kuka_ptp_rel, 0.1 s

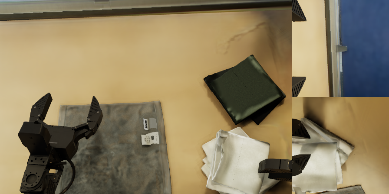R joints 17 -113 27 -128 33 -17 6, 269 -250 52, 18 50 -85, 29 80 53, 35. L joints 23 11 8 -134 12 31 -7, 479 230 132, 95 -15 -26, -15 -99 2, 108. Camera 153 67 790, 42 -3 -91, -6 -100 0

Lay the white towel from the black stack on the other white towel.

R: GRIP(36.3)
